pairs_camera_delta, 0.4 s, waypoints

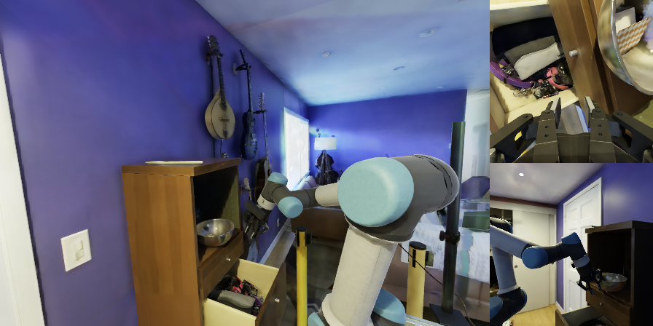R 26 313 893, -39 87 31, -67 -50 55, 30. Camera 677, -5 -99 -10

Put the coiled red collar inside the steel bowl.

position x=-3 y=+154 z=+39 rotation rx=+5.4 ry=-13.9 rz=-5.0
